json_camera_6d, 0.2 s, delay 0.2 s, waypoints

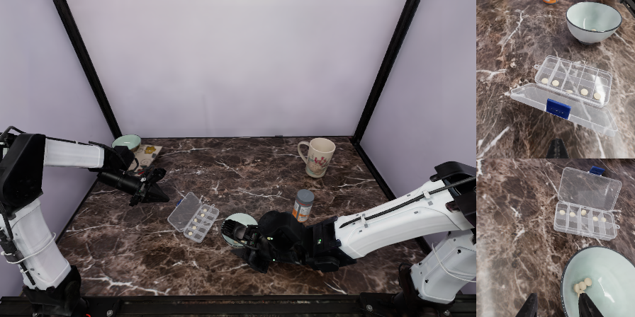R 0 229 603, -71 20 68, 33 -76 57, 37. L -233 129 729, 83 45 32, -5 63 -78, 0. Camera 655, -1 -76 -65
{"right": {"position": [0.000, 0.229, 0.603], "rotation": [-0.627, -0.624, -0.466, 0.330, -0.755, 0.566], "gripper": 0.037}, "left": {"position": [-0.233, 0.129, 0.729], "rotation": [0.550, -0.633, -0.545, -0.045, 0.629, -0.776], "gripper": 0.000}}

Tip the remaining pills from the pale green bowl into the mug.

{"right": {"position": [-0.003, 0.227, 0.604], "rotation": [-0.612, -0.634, -0.473, 0.344, -0.752, 0.562], "gripper": 0.036}, "left": {"position": [-0.222, 0.147, 0.748], "rotation": [0.454, -0.672, -0.585, -0.042, 0.639, -0.768], "gripper": 0.000}}
